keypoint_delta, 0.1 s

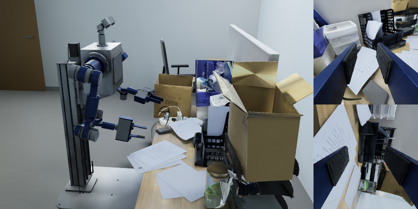R -82 821 1722, 98 20 -1, 20 -98 6, 58. L 25 699 1991, 89 17 -43, -45 16 -88, 31. Camera 940, 0 34 94, 100 0 0

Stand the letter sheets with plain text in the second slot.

R467513498504495515499486492 L499501498502498504498499496
